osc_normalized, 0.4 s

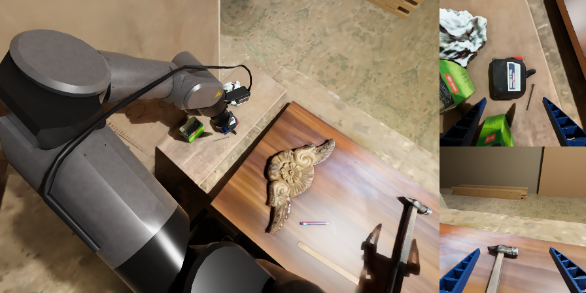R 432 -322 168, 92 24 -30, 25 -97 0, 101. L 317 438 94, 24 -10 -97, -37 -93 0, 85. Camera 86 258 726, 23 18 -96, 64 -77 0

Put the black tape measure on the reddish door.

[0.000, 0.000, 0.000, 0.000, 0.000, 0.000, -1.00, 0.003, 0.040, 0.002, -0.002, -0.002, 0.003, -0.71]
